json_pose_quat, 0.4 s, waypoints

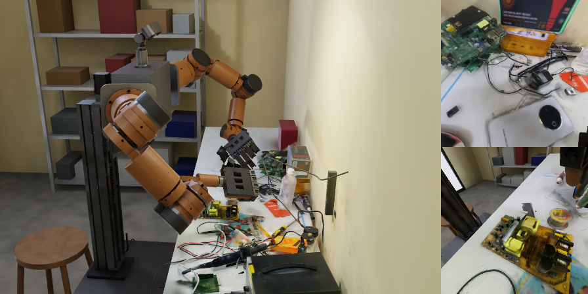R 319 -16 129, -38 70 -60, -81 6 58, 68, tips -95 -69 153, -115 -139 155, -92 -160 153, -37 -90 43, -19 -109 35. L 362 138 128, 41 3 -91, 76 -57 33, 0, tips -102 88 134, -86 98 135, -55 97 113, -37 90 42, -18 109 35. Camera 435 -1776 951, -10 93 -34, 99 11 0
{"right": {"position": [0.319, -0.016, 0.129], "rotation": [0.059, -0.526, 0.725, 0.441], "gripper": 0.068, "thumb": [-0.095, -0.069, 0.153], "index": [-0.115, -0.139, 0.155], "middle": [-0.092, -0.160, 0.153], "ring": [-0.037, -0.090, 0.043], "little": [-0.019, -0.109, 0.035]}, "left": {"position": [0.362, 0.138, 0.128], "rotation": [0.087, 0.864, 0.457, 0.193], "gripper": 0.000, "thumb": [-0.102, 0.088, 0.134], "index": [-0.086, 0.098, 0.135], "middle": [-0.055, 0.097, 0.113], "ring": [-0.037, 0.090, 0.042], "little": [-0.018, 0.109, 0.035]}}

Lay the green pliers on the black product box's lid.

{"right": {"gripper": 0.067, "thumb": [-0.094, -0.070, 0.152], "index": [-0.115, -0.140, 0.155]}, "left": {"position": [0.472, 0.171, 0.236], "rotation": [0.177, 0.748, 0.608, 0.200], "ring": [-0.037, 0.091, 0.042], "little": [-0.019, 0.109, 0.034]}}
